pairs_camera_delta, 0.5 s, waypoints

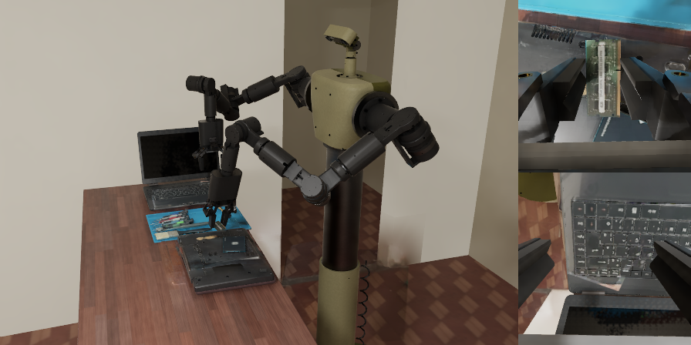R -187 -14 2218, 0 94 34, -95 11 -30, 76. L -135 162 1804, -18 81 56, 90 -10 43, 29. Camera 852, 0 -94 -34

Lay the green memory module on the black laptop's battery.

R: position x=+0 y=+1 z=-2 rotation rx=-0.5 ry=+0.0 rz=+0.0 grip=+1 | L: position x=-50 y=+48 z=-129 rotation rx=+1.1 ry=-2.8 rz=-3.5 grip=-1
